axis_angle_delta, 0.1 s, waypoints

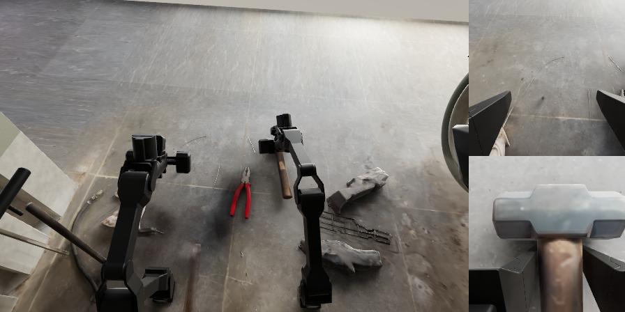R 590 -169 26, 45 5 -89, 10 -99 0, 35. L 357 241 288, 78 0 -62, -1 -100 -1, 85. Camera -119 5 973, 57 2 -82, 3 -100 0

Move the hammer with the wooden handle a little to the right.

right position: 0.8 -3.6 1.6; rotation: -0.07 -0.99 -0.10 3.7; gripper: 0.0
left position: 0.0 0.0 0.0
